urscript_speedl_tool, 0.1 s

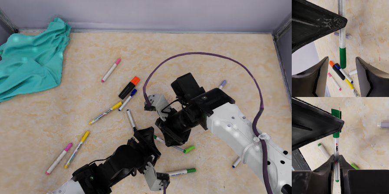R 66 660 104, -54 83 -17, 40 43 81, 9. L 8 661 117, 69 54 48, -26 81 -53, 48. Camera 747, 0 93 36, 100 1 0

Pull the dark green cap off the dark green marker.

speedl(in_tool([0.018, -0.002, -0.012, 0.00, 0.02, -0.04]), a=5) # right
rq_move(255) # right
speedl(in_tool([-0.002, 0.008, 0.002, 0.00, 0.00, 0.00]), a=5) # left
rq_move(113) # left
